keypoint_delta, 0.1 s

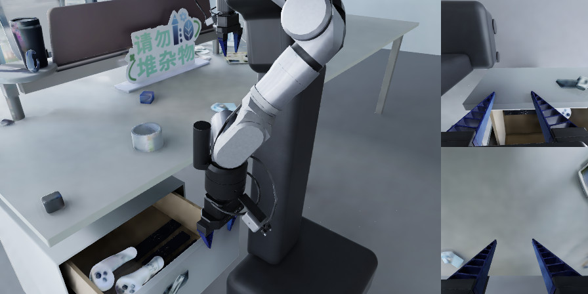R 41 382 1398, 0 100 1, 61 -1 79, 71. L -1 609 598, -3 100 2, -64 0 -76, 73. Camera 754, 0 51 86, 100 0 0

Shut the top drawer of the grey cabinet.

R500500500498500496503500503 L478500517479498511485499518
